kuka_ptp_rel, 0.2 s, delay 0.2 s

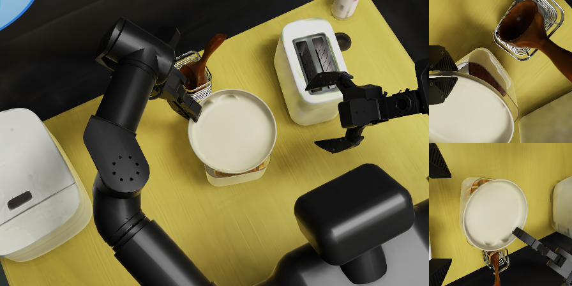R joints -9 -133 10 -158 -84 9 2, 317 -130 244, 41 49 -77, 91 -26 31, 108. L joints 76 162 69 -62 76 76 -56, 468 74 144, -33 -29 -90, -69 -58 44, 9. Camera 27 241 1360, 28 -14 -95, -45 -89 0

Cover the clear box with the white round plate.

R: GRIP(107.5)
L: PTP_REL {A1 -0.52, A2 0.13, A3 -0.51, A4 0.41, A5 -0.83, A6 -0.12, A7 -1.65}
L: GRIP(28.3)
